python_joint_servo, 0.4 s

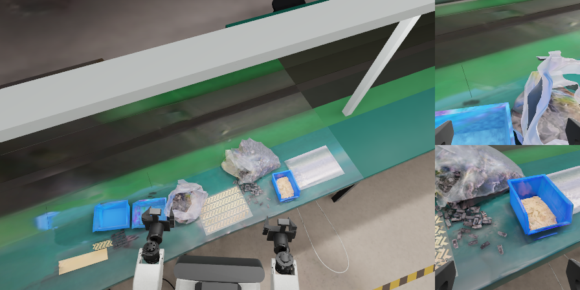R joints 32 -3 -3 125 -4 -27 0, 437 -251 161, 91 -2 -40, -1 -100 2, 89. L joints -30 4 3 -125 5 27 0, 449 262 175, 93 3 -38, 2 -100 -1, 89. Camera 78 9 1430, 49 2 -87, 6 -100 1
right.servo_j([0.557, -0.058, -0.058, 2.183, -0.066, -0.474, -0.008])
right.gripper.move(0.089)
left.servo_j([-0.525, 0.073, 0.060, -2.183, 0.082, 0.477, -0.004])
left.gripper.move(0.089)

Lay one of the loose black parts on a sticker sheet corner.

right.servo_j([0.504, -0.199, -0.087, 2.152, -0.114, -0.580, 0.165])
left.servo_j([-0.523, 0.074, 0.062, -2.185, 0.084, 0.481, -0.003])
